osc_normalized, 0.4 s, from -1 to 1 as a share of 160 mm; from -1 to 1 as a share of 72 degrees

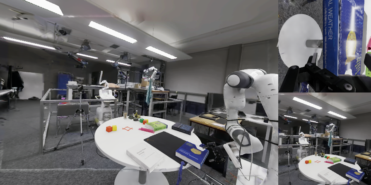R 350 -78 39, 77 30 -56, 58 2 81, 87. Camera 149 872 548, 74 -67 -7, -67 -74 8

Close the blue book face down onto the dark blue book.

[0.158, 0.056, -0.064, 0.001, -0.029, 0.001, -1.00]
